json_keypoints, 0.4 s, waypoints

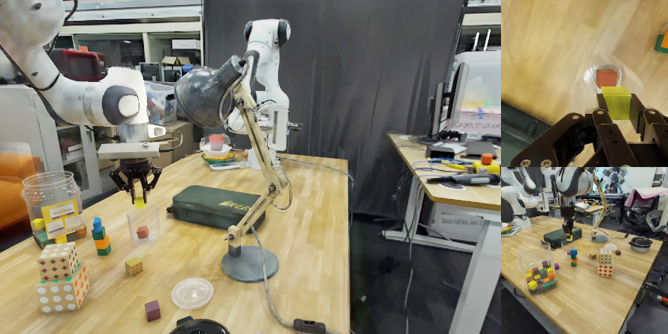R 657 162 138, 1 0 -100, -63 78 0, 25. Camera 145 -471 479, 83 46 -31, 49 -87 2
{"arm": {"points": [656.2, 162.2, 257.6, 671.2, 144.5, 137.7, 642.5, 179.9, 137.5]}}

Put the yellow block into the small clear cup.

{"arm": {"points": [666.6, 165.3, 214.4, 672.9, 157.7, 94.4, 659.9, 172.9, 94.4]}}
